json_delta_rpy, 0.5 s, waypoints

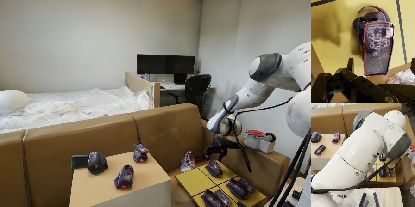R 512 -309 137, 2 19 -98, 38 91 18, 85. Camera 1 467 776, 81 -52 -28, -54 -84 0

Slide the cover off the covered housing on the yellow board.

{"arm": {"position": {"x": 6.1, "y": -5.3, "z": -11.8}, "rotation": {"roll": 0.2, "pitch": -0.6, "yaw": 0.4}}}
